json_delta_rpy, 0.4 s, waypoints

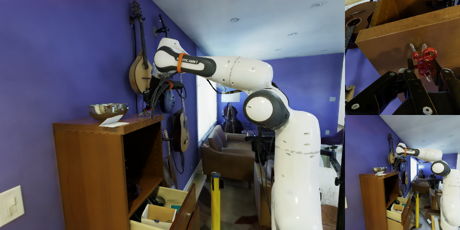R 608 -156 651, 45 -11 -89, 23 97 0, 27. Camera 117 612 715, 42 -90 -12, -91 -42 -4

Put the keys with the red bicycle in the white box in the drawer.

{"arm": {"position": {"x": -75.5, "y": 20.1, "z": 60.0}, "rotation": {"roll": -0.1, "pitch": -0.3, "yaw": 0.5}, "grip": 0.01}}
